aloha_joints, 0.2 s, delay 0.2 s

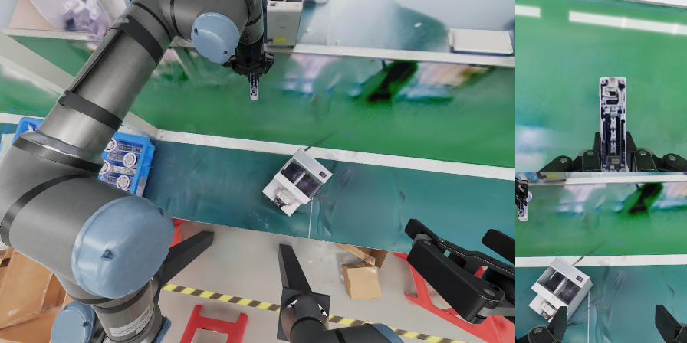R joints -71 -54 -112 -77 82 16, 379 -352 418, 47 1 -88, 1 -100 0, 88. L joints -103 -144 -41 -85 90 158, 780 -18 115, -1 0 -100, -14 99 0, 26. Camera 387 -126 654, 13 8 -99, 15 -99 -7
[-1.796, -2.509, -0.720, -1.486, 1.573, 2.763, 0.30, -1.243, -0.943, -1.950, -1.344, 1.429, 0.276, 1.00]

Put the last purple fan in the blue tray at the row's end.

[-1.796, -2.497, -0.726, -1.491, 1.573, 2.763, 0.00, -1.243, -0.943, -1.950, -1.344, 1.429, 0.276, 1.00]
